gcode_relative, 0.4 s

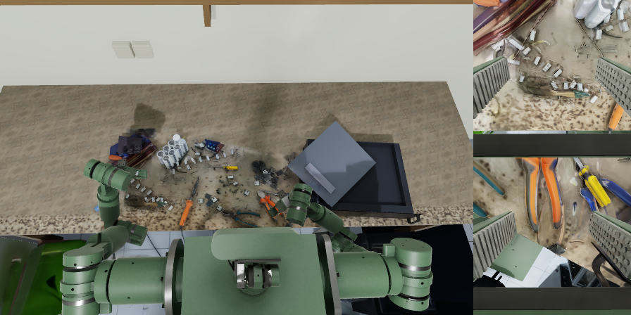R 271 -175 90, 6 3 -100, 50 -86 0, 76. L 393 435 191, 28 0 -96, 0 -100 0, 85. Camera -2 45 1283, 39 -3 -92, -2 -100 2

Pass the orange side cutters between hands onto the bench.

T1 G91 G1 X-3.2 Y12.4 Z-11.3 A-0.4 B0.8 C1.5 S75.7
